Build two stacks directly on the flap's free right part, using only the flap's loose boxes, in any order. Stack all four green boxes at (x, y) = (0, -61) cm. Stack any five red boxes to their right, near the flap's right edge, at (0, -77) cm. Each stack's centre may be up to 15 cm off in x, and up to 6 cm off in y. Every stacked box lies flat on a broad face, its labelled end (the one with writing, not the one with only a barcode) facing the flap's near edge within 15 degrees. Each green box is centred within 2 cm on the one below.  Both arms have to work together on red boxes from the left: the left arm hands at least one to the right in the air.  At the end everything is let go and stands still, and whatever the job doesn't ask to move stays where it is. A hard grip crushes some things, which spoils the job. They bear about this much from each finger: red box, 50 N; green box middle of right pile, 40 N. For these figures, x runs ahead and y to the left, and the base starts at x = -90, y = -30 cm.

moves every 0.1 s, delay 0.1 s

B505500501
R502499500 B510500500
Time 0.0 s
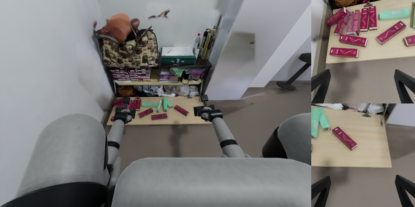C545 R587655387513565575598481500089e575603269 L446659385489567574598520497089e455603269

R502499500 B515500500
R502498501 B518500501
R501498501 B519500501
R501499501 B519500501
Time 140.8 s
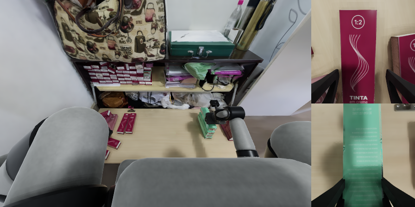C546 R587649357499587549600501500042e580605255 L419671329529595486469496405065e418575264

R507509502 L506509501
R505509501 L505509501
R504509500 L504509501
R502508500 L504506502
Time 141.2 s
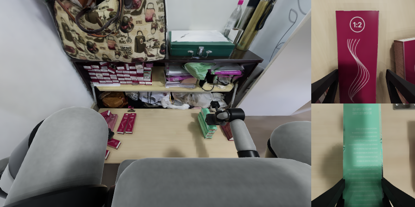C546 R588652357499587549600501500042e581605255 L420674328529595486469496405065e420577264

R501507500 L504504503
R500504500499500500529 L502503503501499499494
R501503500499500500529 L502501502501499499494
R501502500500500499518e505498500 L501500502501500499489
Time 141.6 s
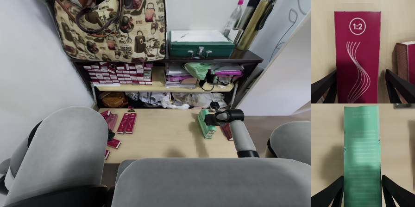C546 R589654358499587549600501500060e581605255 L421676328529595487469496405062e421578265

R501502499 L501500502501500500489
R502502499 L501500502501500500489
R502502500 L501500502501500500489
L501501501500500500489
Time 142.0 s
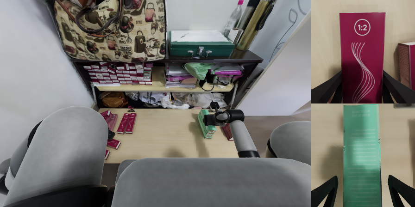C546 R589654357499587549600501499069e582605255 L421675329530595487469497405044e421578265

L501501501500500500489
L500501500500500500489
L500501500500500500489
L500501500500500500494
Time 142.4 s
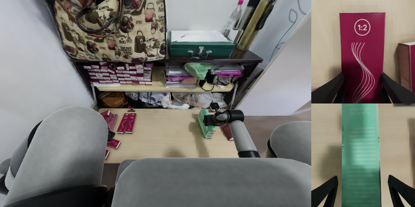C546 R589655357500587549600500500069e582605255 L421675329530595488469497405041e421578265

L500501500500500500494
R500497499 L500490500500500500494
R500495498 L500480501500500500505
R500493497 L506472499
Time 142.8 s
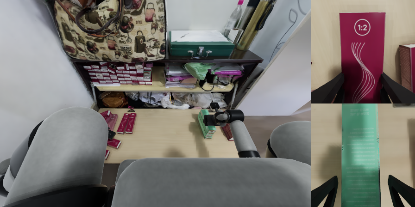C546 R589653357500587549600500500069e583604255 L424672330531594489468499405041e419576263

R501493495 L508469495
R501494496 L510477492
R501496495 L517488491498499501500
R501497494 L527496488498498501500
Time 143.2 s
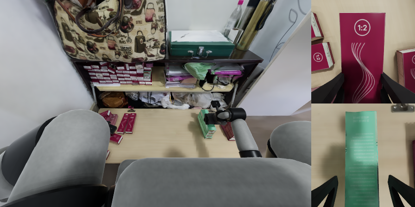C546 R589650357500587550600500500069e583604255 L427662331529595490469499405042e414569260

R502495494 L538494490
R501497495 L524495494
R501497494 L521497497499499500500
R501496493 L528498499
